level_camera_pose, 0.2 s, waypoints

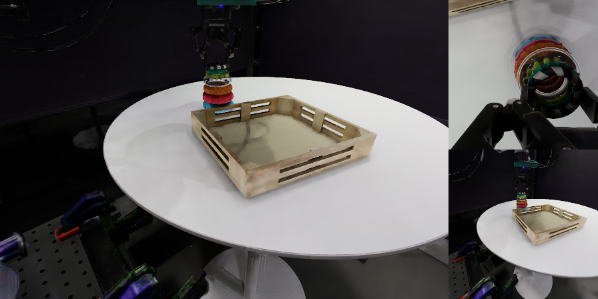R -22 133 690, -1 100 -1, -98 -1 -19, 61. Camera 267, 0 52 85, 100 1 0
R495533422499600499402499481061

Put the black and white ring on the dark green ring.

R495533422499600500402499480082
